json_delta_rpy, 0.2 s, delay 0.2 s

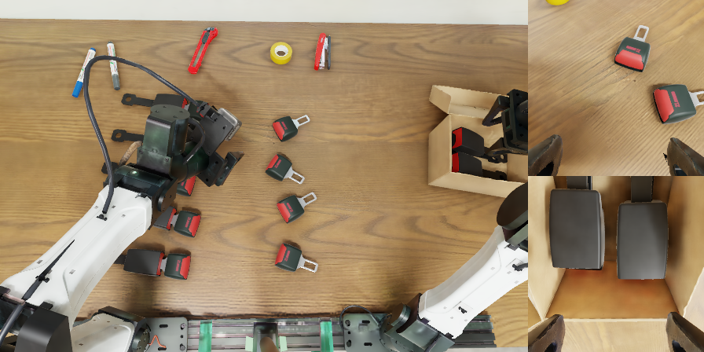R 361 -447 149, 3 16 -99, -99 15 -1, 61. L 352 76 131, 54 -53 -65, -69 -72 1, 67. Camera 60 28 788, 33 -4 -94, -2 -100 3

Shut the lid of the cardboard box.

{"right": {"position": {"x": 0.8, "y": -0.2, "z": 0.8}, "rotation": {"roll": -0.1, "pitch": -0.2, "yaw": 0.0}}, "left": {"position": {"x": -0.4, "y": 0.2, "z": -0.6}}}
